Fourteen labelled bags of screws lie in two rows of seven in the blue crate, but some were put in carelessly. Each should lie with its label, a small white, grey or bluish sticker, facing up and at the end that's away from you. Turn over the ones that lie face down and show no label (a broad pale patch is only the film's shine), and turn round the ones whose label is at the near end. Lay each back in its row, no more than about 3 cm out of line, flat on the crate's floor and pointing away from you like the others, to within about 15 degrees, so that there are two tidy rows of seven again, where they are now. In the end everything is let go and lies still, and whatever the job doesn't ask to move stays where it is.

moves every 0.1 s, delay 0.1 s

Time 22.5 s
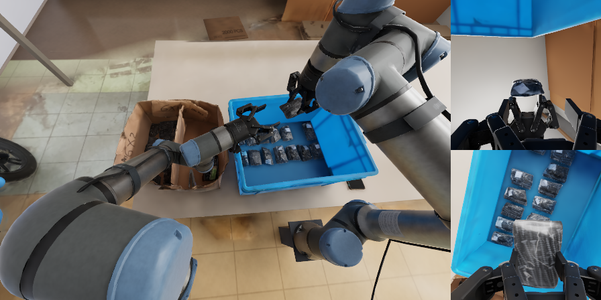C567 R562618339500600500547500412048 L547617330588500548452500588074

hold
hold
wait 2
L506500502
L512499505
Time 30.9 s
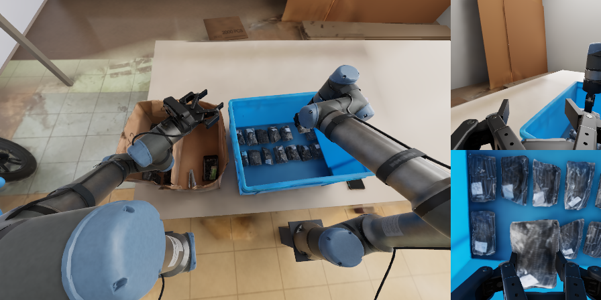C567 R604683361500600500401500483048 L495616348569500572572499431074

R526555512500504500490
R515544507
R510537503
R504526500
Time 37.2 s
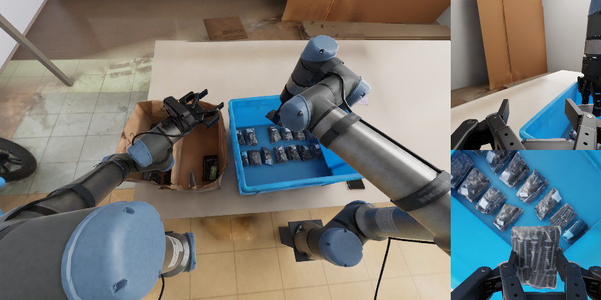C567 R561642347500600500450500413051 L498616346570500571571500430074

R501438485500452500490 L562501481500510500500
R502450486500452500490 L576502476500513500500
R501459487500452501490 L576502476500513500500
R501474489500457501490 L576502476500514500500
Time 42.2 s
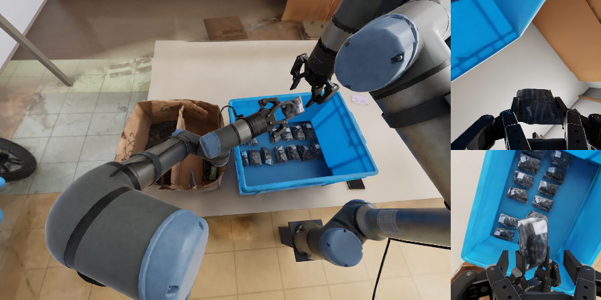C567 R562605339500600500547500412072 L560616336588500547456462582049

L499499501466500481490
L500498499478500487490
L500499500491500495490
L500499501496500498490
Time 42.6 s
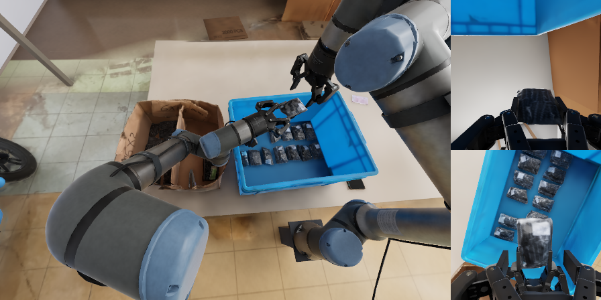C567 R562605339500600500547500412072 L560616336588500548452500588049

hold
L500498500
L499498501
L499498501
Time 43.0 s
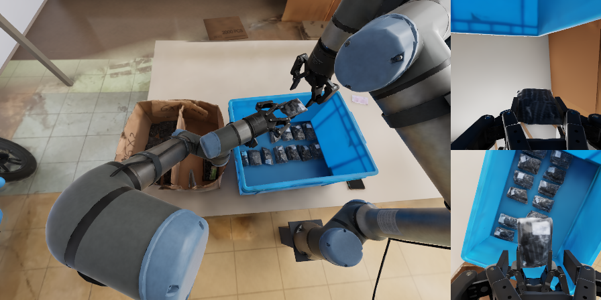C567 R562605339500600500547500412072 L560616337588501547453501588049

L499498500
hold
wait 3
R501503501503500495500
R502506501506500489500
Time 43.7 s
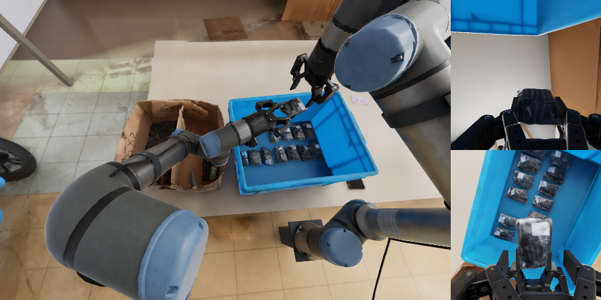C567 R562606339501600500547499412072 L560616336588500547453500588049

R503515502508500486500
R503521501508500486500
R502526501506500492500
R501525500503500496500
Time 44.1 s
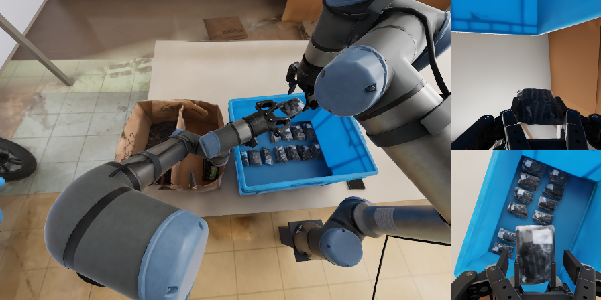C567 R563613340518598509547499412072 L560616336588500547453500588049

R501518500
R500512500
R500504500500500500460
R500500500500500500460
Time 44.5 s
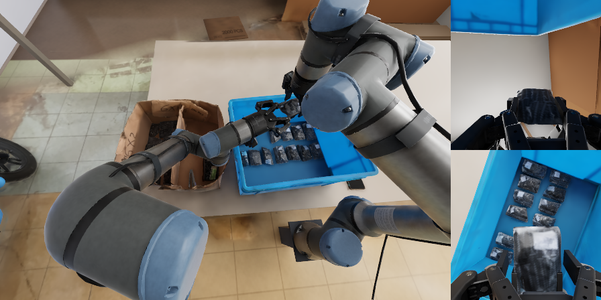C567 R563619339519598509547499412072 L560616336588500547453500588049

R500497501500500501460
R500498501501500501460
R500499501501500501460
R500499501501500500460
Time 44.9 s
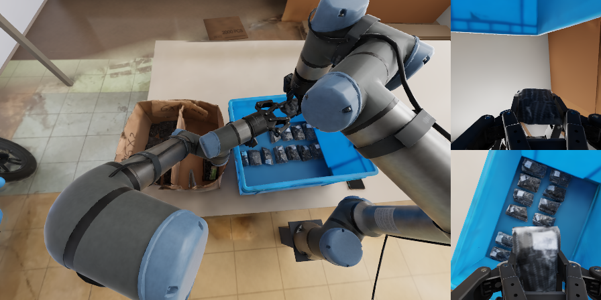C567 R563619339518598510547500412051 L560616336588500547453501588049

R501499501500500500460
hold
hold
hold
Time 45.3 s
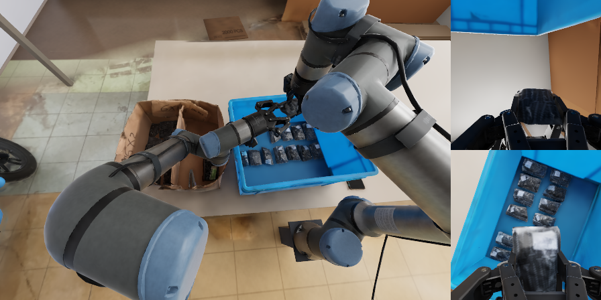C567 R563619339518598509547500412051 L560616336588500547453501588049

hold
L500500500501500500525
L499500499501500500525
L493500496500500500525
L487501493499500500520
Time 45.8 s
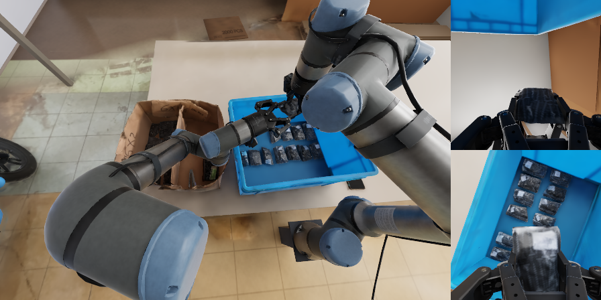C567 R563618340518598509547500412051 L559616336588500547453500588067

R500501500 L473500487500499500507
R500502500 L464500481
R500514502 L453500479
R499524504 L449500481500499500500
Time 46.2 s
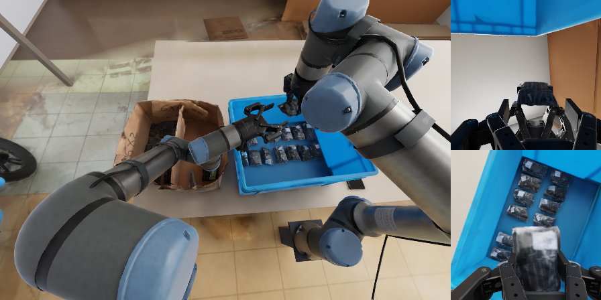C567 R563620340518598510547500412051 L547616330588500548452500588074

R499542510500485500490 L438500493500495500500
R497554514500470500490 L431500503500492500500
R497569519500449500490 L431500519500489500500
R496573521500440500490 L437500528500488500500
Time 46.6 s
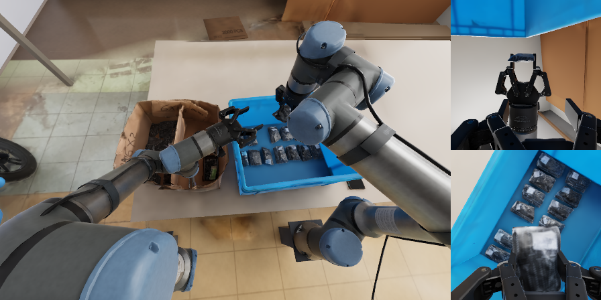C567 R562638345514598515573500432051 L523616329584500555445500584074

R496578523500433500490 L442500536500487500500
R496579523500434500490 L444500536500487500500
R496580522500453500490 L450500533500488500500
R497580522500472500490 L455500530500489500500
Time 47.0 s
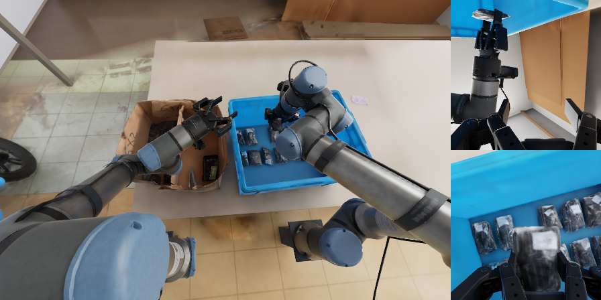C567 R560667353499598521600500505051 L503616342574500567433500574074

R497578519500491500490 L470500521500493500500
R498576516500496500490 L481501514500496500500
R498565509 L493501506
R499555505 L496501504
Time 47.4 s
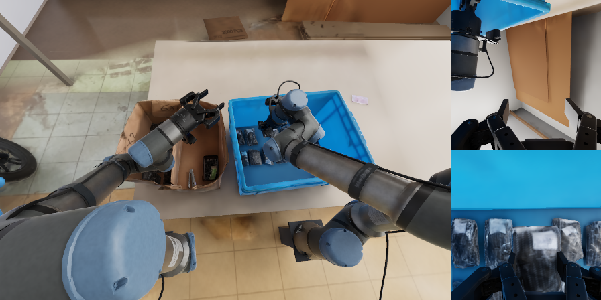C567 R559694360497598521599500513051 L495616348569500572428500569074

R500537501
R501528500
R501517499
R500513499
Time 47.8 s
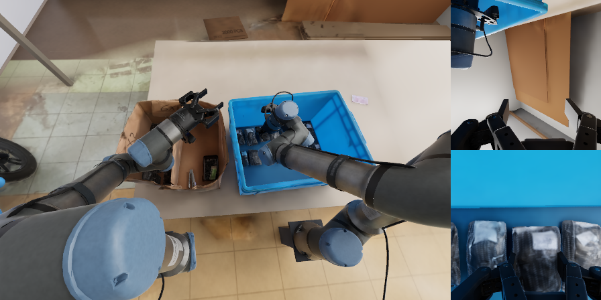C567 R559706360497598521599500513051 L495616348569500572428500569074

R500507499500500500514
R500505499500500500513
R500503499500500500513
R500502499499500500509
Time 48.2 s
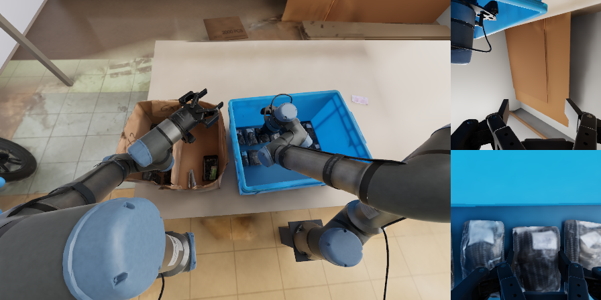C567 R560707360497598521599500513064 L495616348569500572428500569074

hold
hold
hold
hold
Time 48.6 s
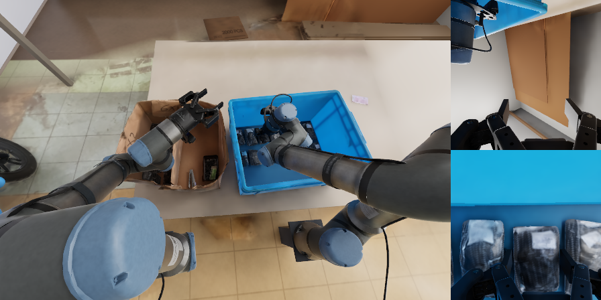C567 R560708360497598520599500513064 L495616348569500572428500569074

R500495500
R500488500
R500477497
R500471493499500500500
R503473469495499499495
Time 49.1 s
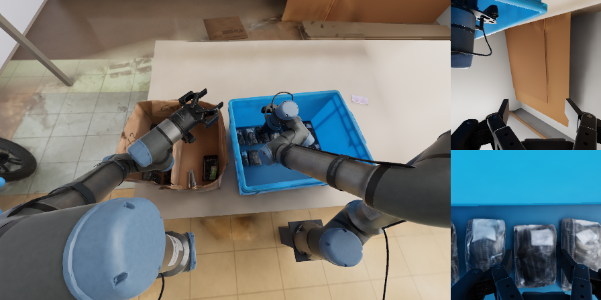C567 R560702359497598520599500513064 L495616348569500572428500569074

R506478448490499498495
R509488430487498498495
R510494428487498498500
R507499445490498499500
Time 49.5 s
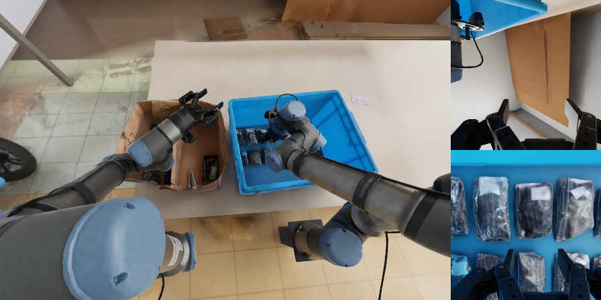C567 R563696337499600505599500516059 L495616348569500572428500569074

R504498465494499499500
R501499487
R500499494
hold
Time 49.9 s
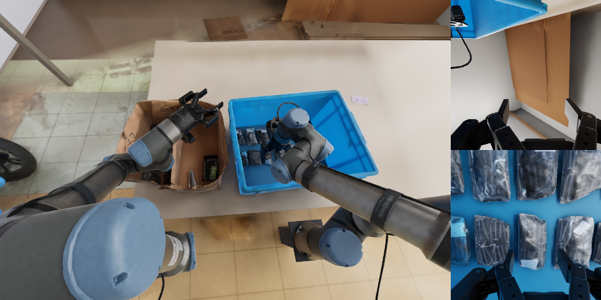C567 R564696328500600500599500517059 L495616348569500572428500569074

hold
R499504500
R499508500500501500500
R499515500
R499520499
R499520500
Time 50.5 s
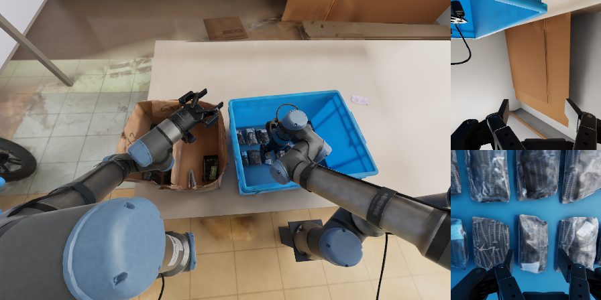C567 R563700328500600500599500516059 L495616348569500572428500569074

R499517500
R500514500
R500515499
R500512500
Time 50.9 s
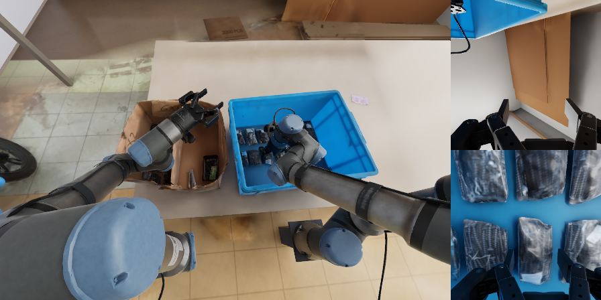C567 R563706328500600500599500516059 L495616348569500572428500569074

R500509500
R500503500500500500460
R500500500500500500460
R500499500500500500460
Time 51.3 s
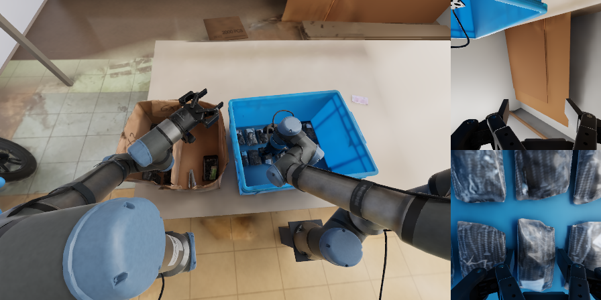C567 R563708328500600500599500516042 L495616348569500572428500569074

R500499500500500500460
R500499501500500500460
R500499501500500500460
R500494501
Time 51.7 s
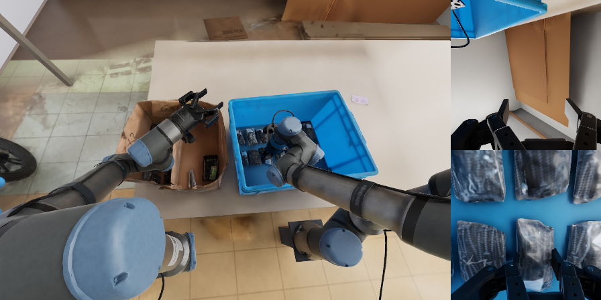C567 R563708328500600500599500516041 L495616348569500572428500569074

R500490500
R500479500500499500490
R500473500500497500490
R499475501500483501490
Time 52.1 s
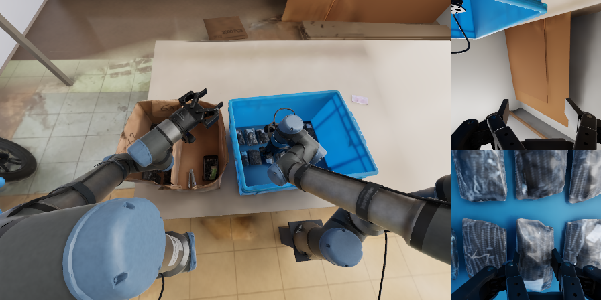C567 R563702328501600500599499517041 L495616348569500572428500569074

R499482501500471501490
R500492501500452500490
R501495500500442500490
R501499500500434500490
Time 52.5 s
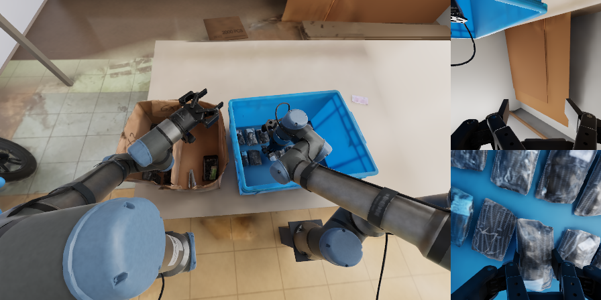C567 R563698328500600500577500564041 L495616348569500572428500569074

R500499499500433500490
R500500500500433500490
R500500499500433500490
R500500500500433500490
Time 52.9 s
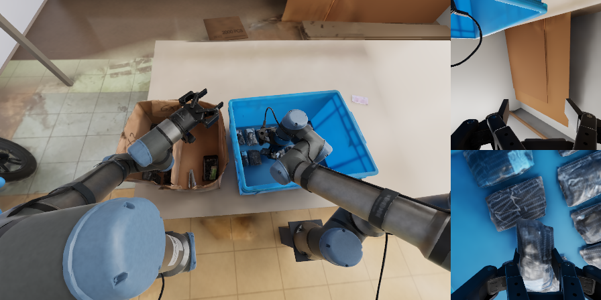C567 R563697328500600500501500600041 L495616348569500572428500569074

R500500499500433500490
R501500499500432500490
R501500499500433500490
R501500500500433500490
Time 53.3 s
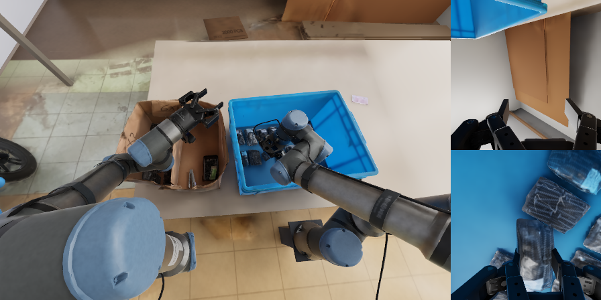C567 R563697328500600500424500565041 L495616348569500572428500569074

R501500500500435500490
R501503500500445500490
R501506500500455500490
R501515500500475500490
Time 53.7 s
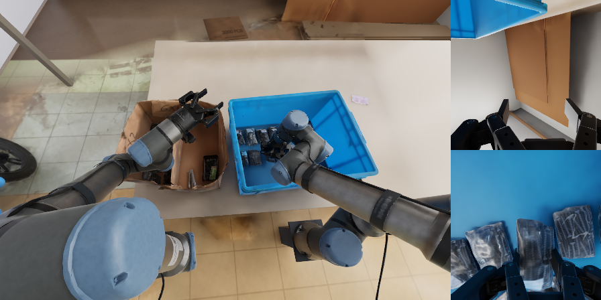C567 R563698328500600500400500498041 L495616348569500572428500569074

R501523500500487500490
R501525500
R501521500
R501513500500500500514
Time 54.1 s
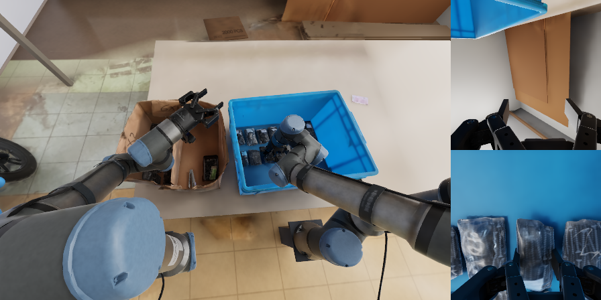C567 R563706328500600500401500487041 L495616348569500572428500569074

R501509500500500500510
R501504500500500500510
R501503499500500499505
hold
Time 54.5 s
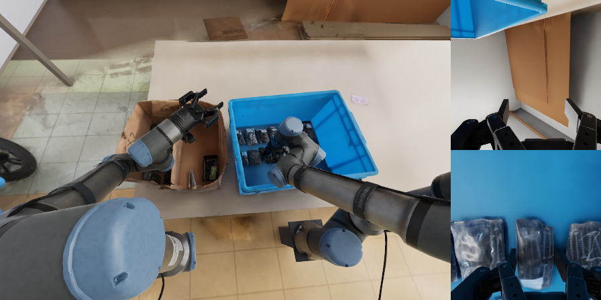C567 R564708328500600500401500487051 L495616348569500572428500569074

hold
hold
hold
R500494500
R500487500
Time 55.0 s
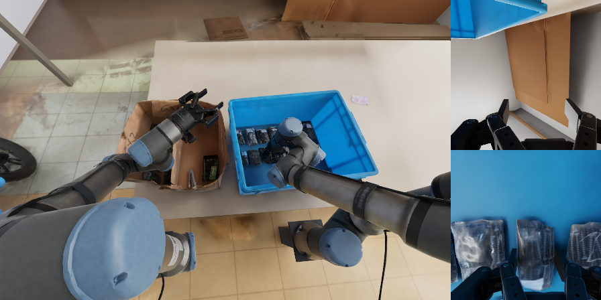C567 R564708327500600500401500487051 L495616348569500572428500569074

R494476500
R489471500
R466472498500501501516
R448478495500501501516
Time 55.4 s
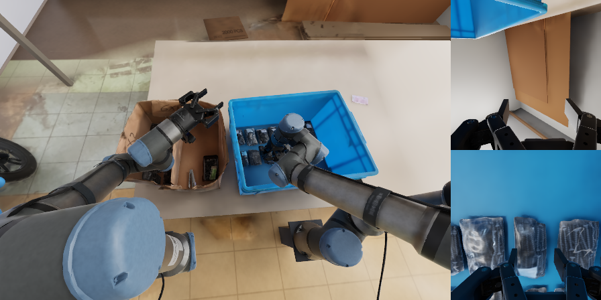C567 R560699327500600500401500487051 L495616348569500572428500569074

R452488495500501500515
R472495497
R491500500
R496500500
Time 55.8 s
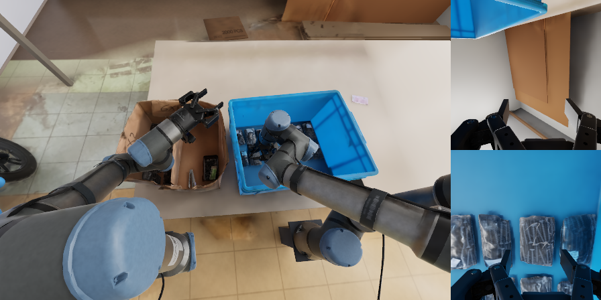C567 R547696326500600500401500488066 L495616348569500572428500569074

hold
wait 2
R499504502
R499508504500501501500
R500515505500502500500
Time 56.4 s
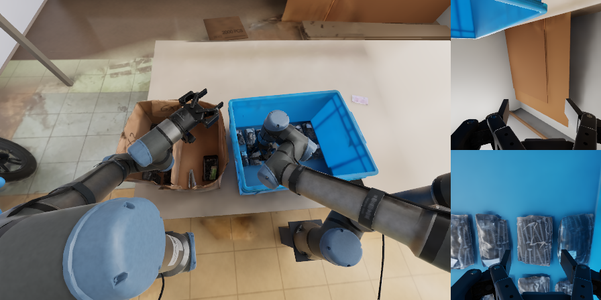C567 R546697326500600500401500488066 L495616348569500572428500569074

R501520504
R501520502
R501517500
R501514499
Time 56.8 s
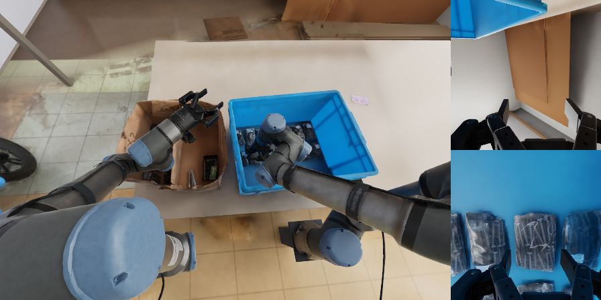C567 R546704327500600500401500490066 L495616348569500572428500569074

R501515500
R500512500
R501509500
R501503499500501500460
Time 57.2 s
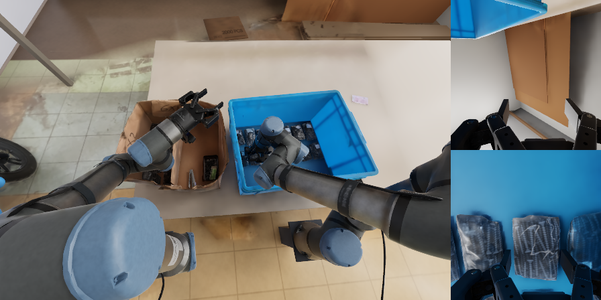C567 R546708327500600500401500490066 L495616348569500572428500569074

R501501500500501500460
R500499500500501500460
R500499500500500500460
R500499500500500500460
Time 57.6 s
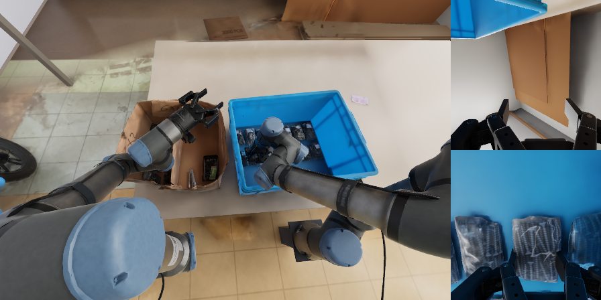C567 R546708327500600500400500491050 L495616348569500572428500569074

R500499500500500500460
R500495500
R500491500
R500479501
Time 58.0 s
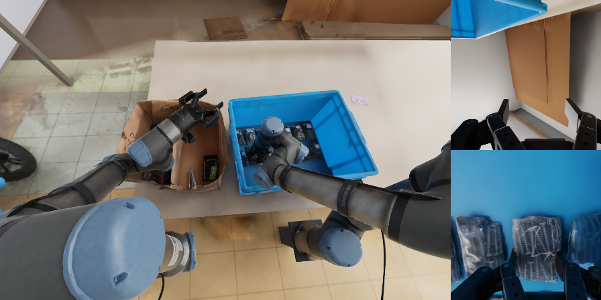C567 R546707327500600500400500491049 L495616348569500572428500569074

R500471501
R502456502
R504448503500501501490
R506436505500506501490
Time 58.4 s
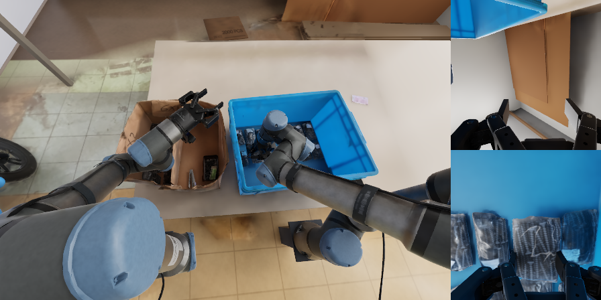C567 R547693328500600500400500491049 L495616348569500572428500569074

R508433506500511500490
R510430508501518500490
R512431509501523500490
R513430510500527500490
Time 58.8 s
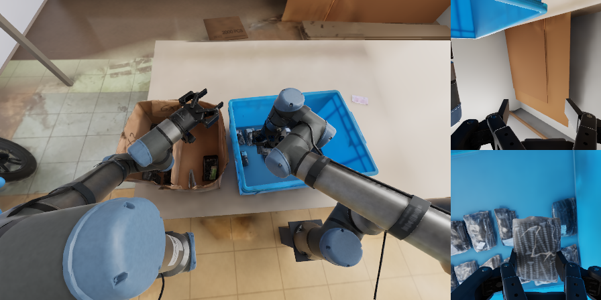C567 R550668330500600500401500511049 L495616348569500572428500569074

R513430510500528500490
R513430510500528500490 L511500496500502500500
R513430510500529500490 L522500493500503500500
R514435510500529500490 L547500485500508500500
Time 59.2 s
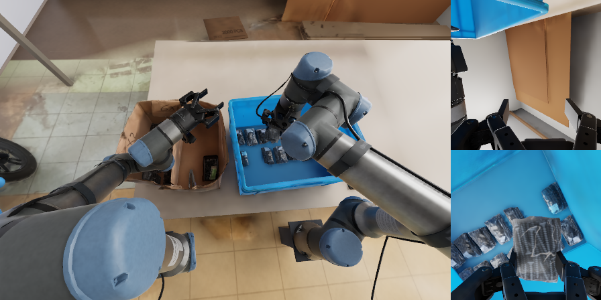C567 R555642334500600500411501545049 L498616347570500571429500570074

R513439510500529500490 L563501480500511500500
R513451509500528500490 L575501475500513500500
R512459509500528500490 L576501475500513500500
R510475507500525500490 L575501475500513500500
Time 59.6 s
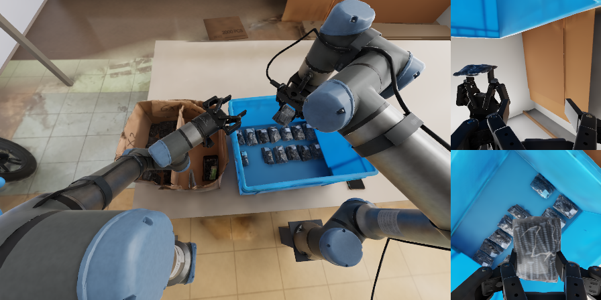C567 R560623337500600500433500574049 L522616339580500560440500580074

R508483506500523500490 L575501476500513500500
R505494504500516500490 L558501481500510500500
R503498503500511500490 L543500486500507500500
R501501502500504500490 L519500494499503500500
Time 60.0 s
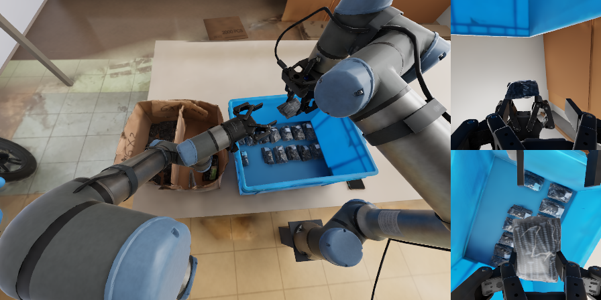C567 R562618339500600500451500587049 L544616331587500549451500587074

L509500497
hold
hold
hold
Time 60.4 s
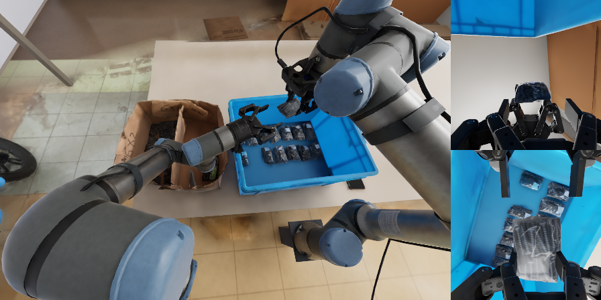C567 R562618339500600500452500588049 L547617331588500548452501588074

L505499502
L510499504
L520499508
L526499511
L525499510
